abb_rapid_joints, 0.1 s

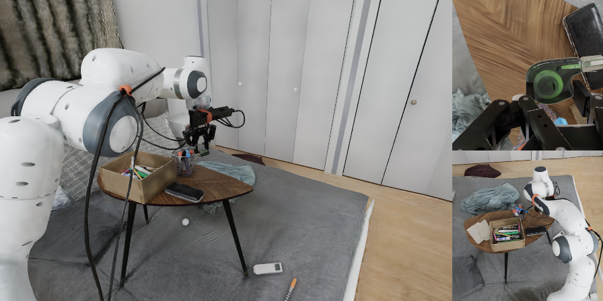R joints -22 28 28 -79 -14 102 -53, 686 -10 172, 1 -2 -100, -88 48 -2, 46. Camera -84 -475 567, 83 38 -41, 42 -91 -1
MoveAbsJ [-21.7,27.7,28.2,-79.0,-14.3,102.4,-53.4], vmax, fine, tool0;
g_MoveTo 45.6;

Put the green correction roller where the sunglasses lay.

MoveAbsJ [-22.6,32.6,27.2,-74.4,-15.0,101.7,-57.4], vmax, fine, tool0;
g_MoveTo 5.6;
